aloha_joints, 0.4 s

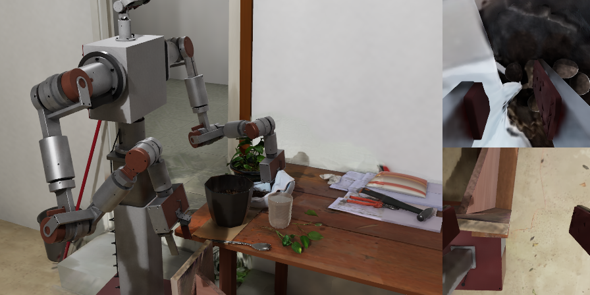R joints 113 -70 -82 -116 25 124 4, 382 -414 162, 26 3 -96, 0 -100 -3, 84. L joints -104 -93 124 -95 1 105 -23, 490 300 35, 12 7 -99, -17 -98 -9, 26. Camera 944 -1614 940, -32 88 -34, 94 34 0
[-1.819, -1.616, 2.163, -1.661, 0.021, 1.836, -0.405, 0.31, 1.969, -1.223, -1.432, -2.024, 0.431, 2.171, 0.062, 1.00]

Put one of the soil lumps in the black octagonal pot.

[-1.819, -1.615, 2.161, -1.648, 0.020, 1.827, -0.404, 0.31, 1.969, -1.223, -1.432, -2.024, 0.431, 2.171, 0.062, 1.00]
